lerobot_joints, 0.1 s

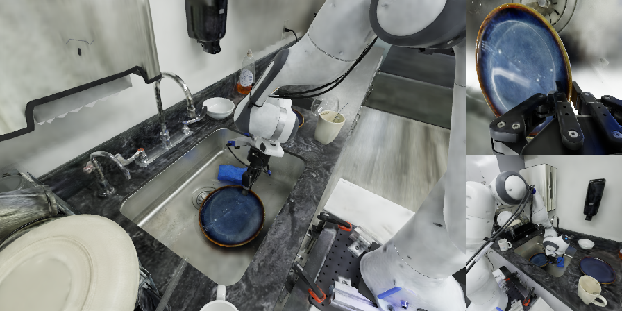R joints -3 26 -8 -133 50 141 118, 464 -24 -91, -2 44 -90, 9 -89 -44, 16. Camera 206 450 533, 43 -63 -65, -80 -60 5
{"j1.pos": -3.1, "j2.pos": 26.5, "j3.pos": -7.6, "j4.pos": -132.9, "j5.pos": 50.4, "j6.pos": 140.9, "j7.pos": 118.2, "grip.pos": 18}

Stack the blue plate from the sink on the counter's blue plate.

{"j1.pos": 0.0, "j2.pos": 14.3, "j3.pos": -10.5, "j4.pos": -138.6, "j5.pos": 42.7, "j6.pos": 136.6, "j7.pos": 127.7, "grip.pos": 0}
